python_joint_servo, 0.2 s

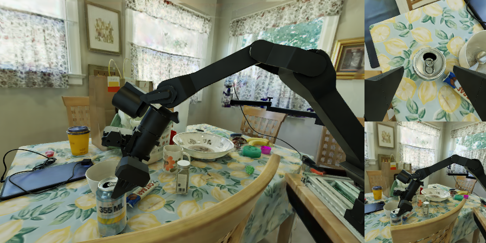R joints -1 133 104 -34 -12 -22, 552 26 126, 46 20 -87, 41 -91 0, 84. Camera 365 348 356, 14 -97 -21, -99 -16 7
arm.servo_j([-0.019, 2.318, 1.815, -0.590, -0.214, -0.393])
arm.gripper.move(0.084)

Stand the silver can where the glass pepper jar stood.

arm.servo_j([-0.017, 2.355, 1.833, -0.577, -0.218, -0.387])
arm.gripper.move(0.086)
